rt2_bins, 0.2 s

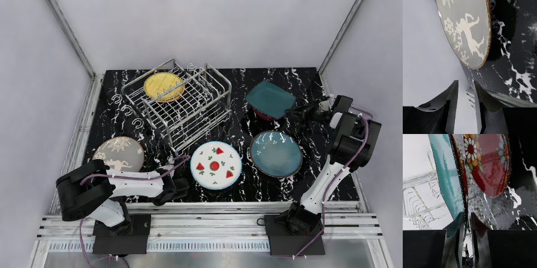R 445 -350 96, 67 62 -42, -34 -24 -91, 5. L 151 284 81, 63 57 -53, -37 -38 -85, 20. Camera -169 11 963, 50 1 -86, 0 -100 -1

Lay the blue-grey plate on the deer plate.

0 129 128 128 128 127 128 255 128 128 128 128 128 128 195
